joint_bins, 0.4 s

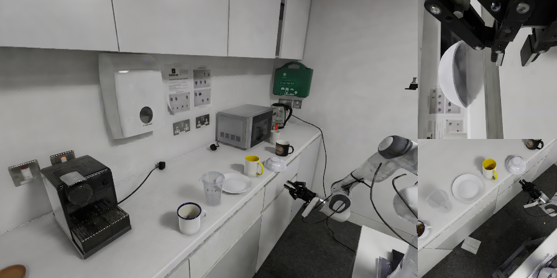R joints -82 71 27 -106 99 98 -87, 550 -346 -92, 94 14 31, 30 4 -95, 28. Camera 228 773 601, 61 -71 -35, -76 -65 0

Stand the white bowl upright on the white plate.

131 169 135 165 118 79 125 83
